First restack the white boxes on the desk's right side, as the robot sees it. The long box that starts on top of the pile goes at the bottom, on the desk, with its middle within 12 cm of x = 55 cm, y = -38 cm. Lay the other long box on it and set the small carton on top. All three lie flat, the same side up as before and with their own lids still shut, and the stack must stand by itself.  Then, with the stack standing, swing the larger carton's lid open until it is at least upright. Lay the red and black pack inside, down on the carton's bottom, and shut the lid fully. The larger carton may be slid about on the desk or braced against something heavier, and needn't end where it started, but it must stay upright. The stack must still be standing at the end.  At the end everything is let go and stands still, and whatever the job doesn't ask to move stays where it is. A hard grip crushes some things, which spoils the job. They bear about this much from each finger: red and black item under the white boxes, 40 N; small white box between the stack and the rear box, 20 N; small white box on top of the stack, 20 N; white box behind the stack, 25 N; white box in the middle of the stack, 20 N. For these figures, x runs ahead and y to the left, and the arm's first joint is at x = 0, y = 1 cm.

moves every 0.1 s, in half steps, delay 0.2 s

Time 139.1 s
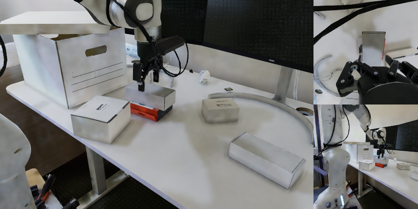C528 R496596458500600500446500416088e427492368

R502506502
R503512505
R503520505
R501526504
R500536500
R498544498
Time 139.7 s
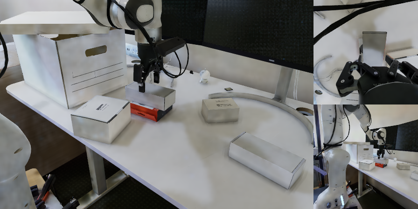C528 R497598459500600500446500416088e427492368

R497534495
R497522495
R496508497500500500489
R496500497500500500489
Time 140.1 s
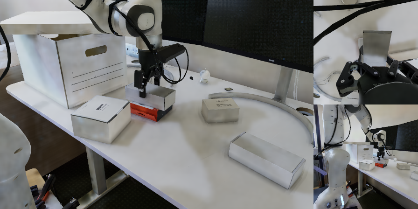C528 R497603459500600500446500416088e429493370

R496498497500500500491
R497498495
R497498495
R497498495
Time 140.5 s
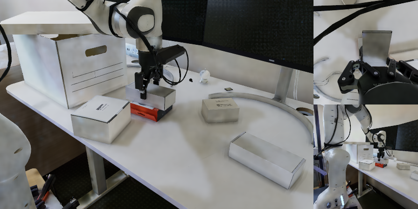C528 R497604459500600500446500416078e429493371

R497498495
R497498495
R497498495
R497498495
R498454498
R498408498
R498412498
R500432500
R500466500
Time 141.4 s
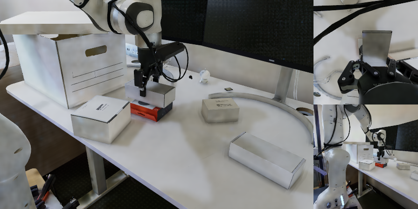C528 R497599459501600500446501416078e428492369

R502490502
R502498502
R504498503
R505498505
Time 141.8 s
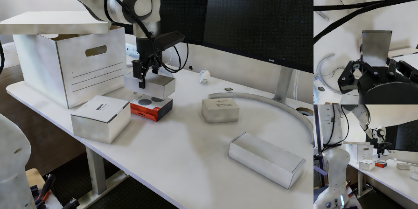C528 R496593458501600501446502416078e425492366

R505498507
R505500507
R503500505
hold
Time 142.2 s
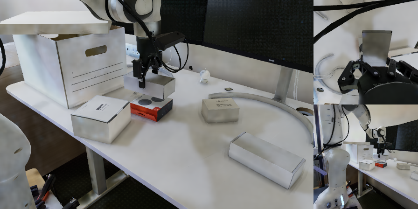C528 R496592458500600500446500416078e426492367

hold
hold
hold
hold
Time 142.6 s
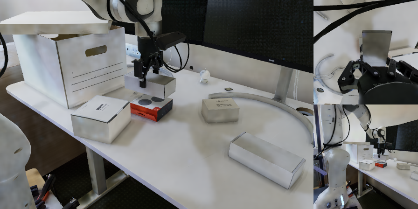C528 R497593459500600500446500416078e427492367

R522500477500502500500
R543500456500504500500
R563500437500506500500
R554500444
R556502440502500500500
R556502438502500500500
R562502431
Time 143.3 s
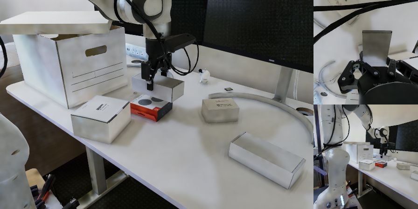C528 R505593452500600499441500419078e428492367

R547504445500498500500
R550504443500498500500
R552504441500500500500
R563506433
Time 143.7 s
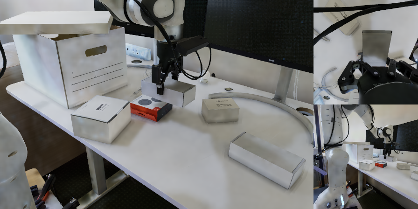C528 R513592444500600499439500421078e429492365

R553506446
R557506444502498500500
R561504445502500500500
R569504438
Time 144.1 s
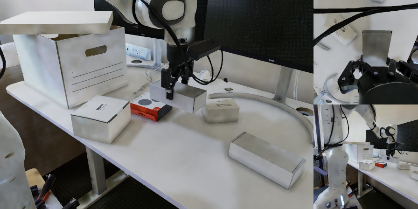C528 R521593435500600499437499422078e430492364

R556504452
R558504451502498500500
R563504449502500500500
R570504442
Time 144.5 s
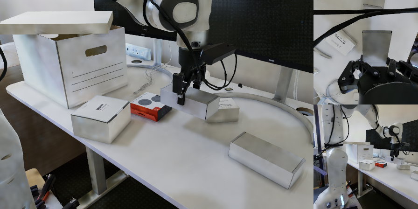C528 R529593427500600499435499424078e432492364

R556504452
R558506451502500500500
R560506451
R568504444504500503500
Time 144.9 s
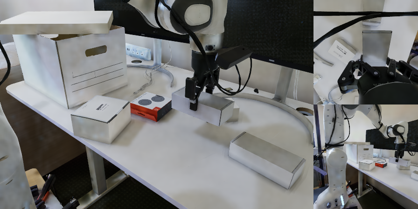C528 R538593418501600499433499425078e435493365

R556504454
R558504453504500503500
R562504451504500503500
R567504446504502503500
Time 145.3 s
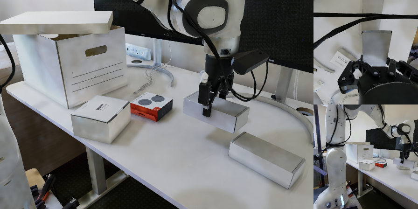C528 R546594410501600498432499427078e439494365

R555504458
R558506455
R562504453506500503500
R570504444
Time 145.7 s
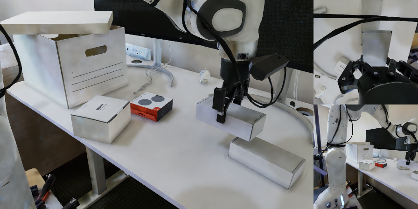C528 R554594402501600498429499429078e444496366

R558504455506500501500
R560504455504500501500
R557504458
R555504460504500503500
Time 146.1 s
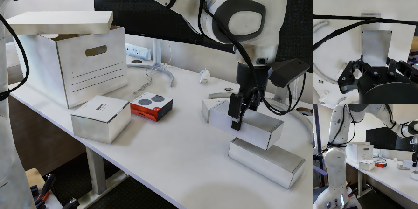C528 R563594394500600498428499431078e449498367

R553504462
R546504467
R536510477506498501500
R527516486506498501500
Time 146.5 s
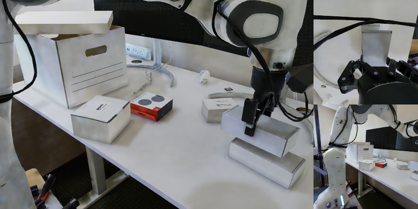C528 R569594388500600497426498433078e454501368

R520518491506496501500
R517520493506496501500
R517518493506496499500
R518518491504496499500
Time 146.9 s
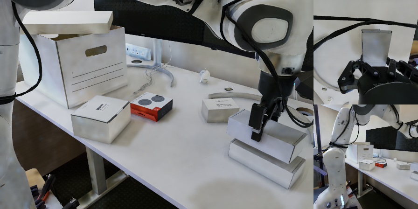C528 R572597385499600498426498433078e457502368

R520518491505496497500
R519512493505496497500
R519508495507496497500
R519504495507496495500
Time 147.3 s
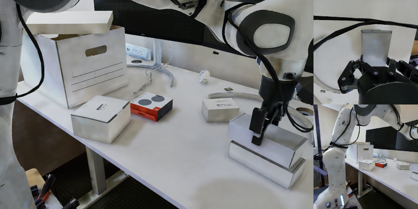C528 R573599384498600497425497433078e458503369

R517502497507496495500
R515502496507496495500
R514502498505496495500
R513502496505496497500
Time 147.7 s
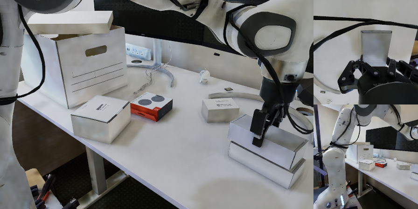C528 R573599384498600498425497433078e459504369

R507504497
R504502499
hold
hold
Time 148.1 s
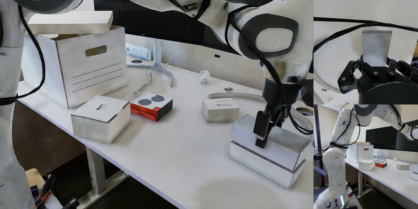C528 R575600384500600500427500432078e459504369

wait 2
R498506502
R498510502
R498516502
R498520502
R498516502
R496512501
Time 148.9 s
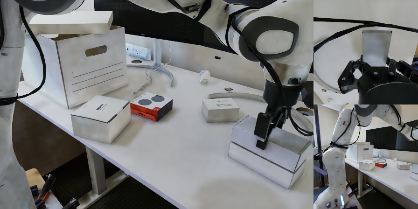C528 R575601384500600500427500432078e460504369

R494506501500500500511
R494506501500500500511
R494506501500500500509
R494506501
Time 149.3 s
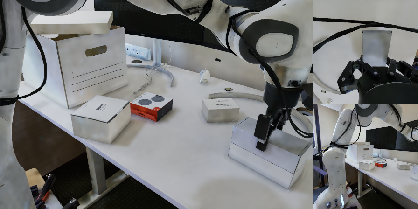C528 R576602384500600500427500432084e460505369

R494506501
R494504501
R493502503
R495500503
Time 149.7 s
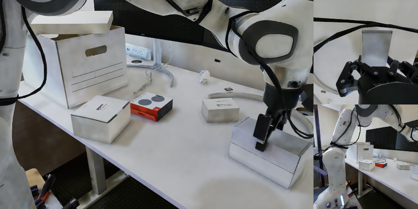C528 R575602383500600500427500432088e460505369

R495498503
R498496502
R498446502
R498398500
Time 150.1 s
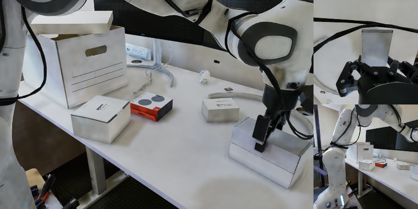C528 R575603384500600500427500432088e460504369

R489398529500488500500
R481416554498478502500
R478452561495474503500
R477480571493470505500
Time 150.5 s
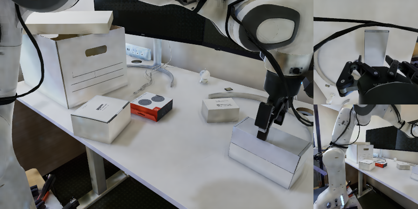C528 R575593386502600502428503430088e458503368

R478494573493466505500
R480496574493464505500
R482496574493464503500
R484494576491464503500
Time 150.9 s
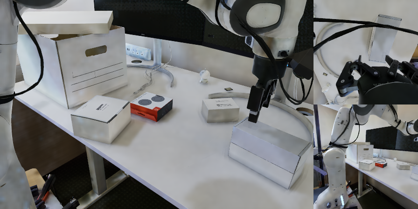C528 R571589400502600503440503420088e455502370

R486494575491464503500
R486498577491464503500
R488504577491462503500
R491508571491464503500
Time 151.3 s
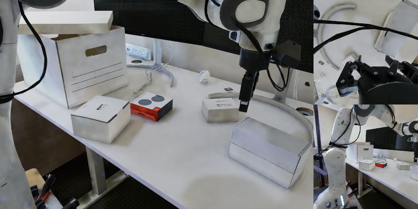C528 R567589414501600503456503410088e454502372

R493518572491464503500
R495526572493464503500
R497530568493464503500
R499536571494464501500
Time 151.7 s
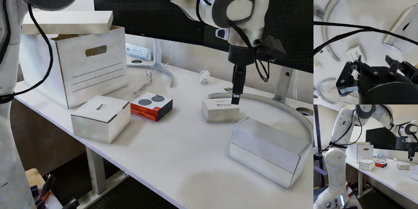C528 R563591427501600503474503404088e455503376

R503536569492464501500
R506536564494468499500
R513528549494474497500
R517530533494480497500
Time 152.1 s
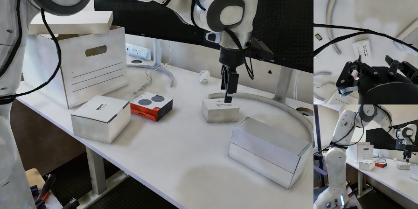C528 R560596438499600502491502400088e457506379

R519530521494484497500
R518530515494486497500
R518528513496488499500
R516524513496490499500
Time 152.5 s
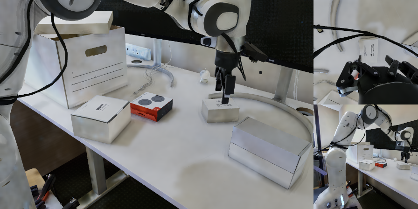C528 R559600444499600502502502400088e458508382

R517522511496492497500
R517520511496494497500
R517518509496494497500e524518500
R515518508496492499500e525518498
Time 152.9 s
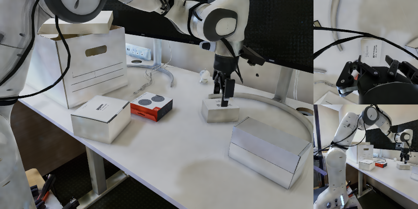C528 R559604446499600502506502400088e459509383

R515514504496494499500
R518510499
R521506497
R521504497
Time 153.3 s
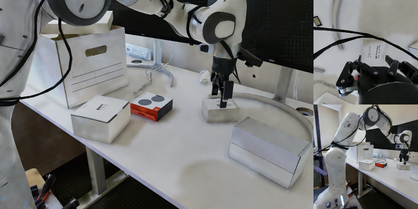C528 R558606448499600501510501400088e461510383

R521502497
R519502497
R512502498
R504502499
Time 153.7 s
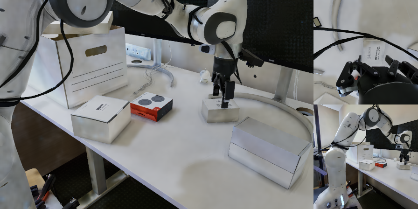C528 R560606448500600501510501401088e462511383

hold
R494498499
R492496499
R494496497
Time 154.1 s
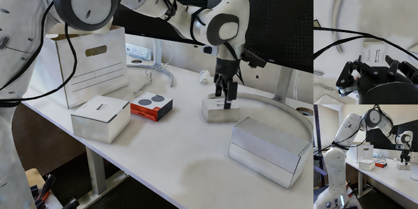C528 R561607448500600500511500401088e463512383

R496498497
R496500497
hold
hold
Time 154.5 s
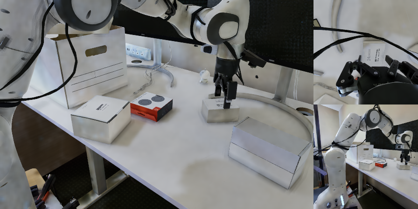C528 R561607448499600500511500401088e463512383

hold
R494504497
R490510496
R490518496
R492528499
R492538499
R496548499
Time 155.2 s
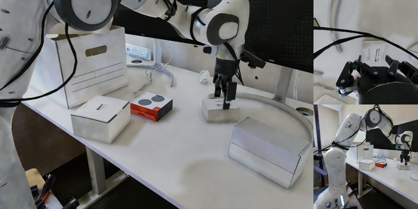C528 R560608447499600499510500401088e463512384

R500540502
R501530504e505502493
R503516505503500494490e503498492
R503508505503500494490
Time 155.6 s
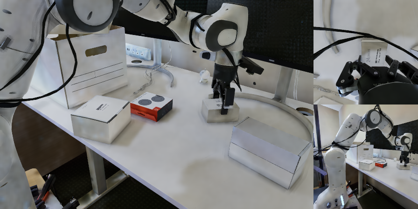C528 R559612447498600499510499401088e464513384

R504506503503500496492
R504506503
R502506502
R500506500
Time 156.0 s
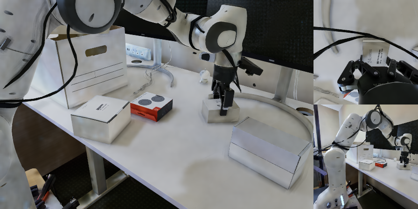C528 R559613447498600498510499401079e464513383

R498506500
R498506500
R498506500
R498506500
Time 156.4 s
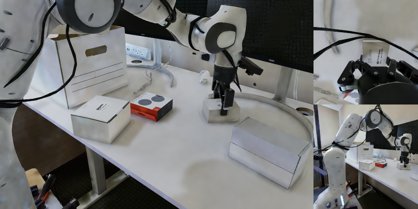C528 R560613447500600499510499401079e464513383

R498460500
R498412500
R498364500
R496326497
R496356497
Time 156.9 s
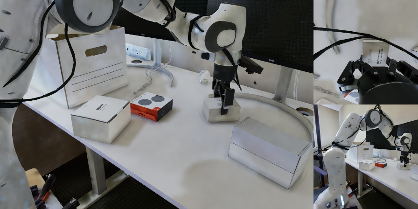C528 R560610448500600500510500401079e463512382

R496404497
R496452499
R498480500
R498486502
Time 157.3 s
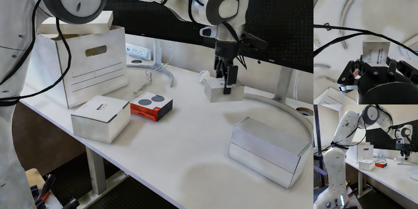C528 R560592447502600500510500400079e460508380

R501484504
R503486505
R503490505
R501496504
